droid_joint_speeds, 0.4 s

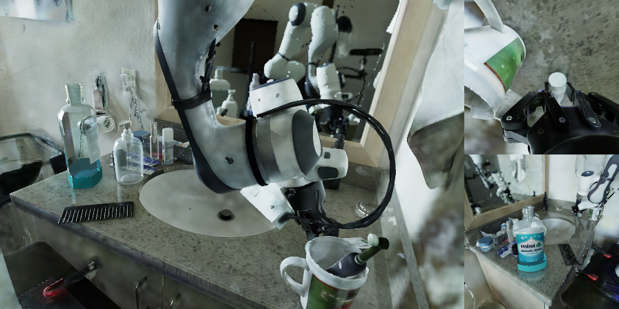R joints -31 12 -8 -139 -56 171 52, 458 -321 28, 21 -36 -91, 61 77 -17, 39. Camera -24 -376 397, 80 46 -39, 53 -84 9

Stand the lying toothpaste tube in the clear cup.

[0.02, 0.00, -0.02, 0.01, -0.03, 0.00, 0.02, 1.00]
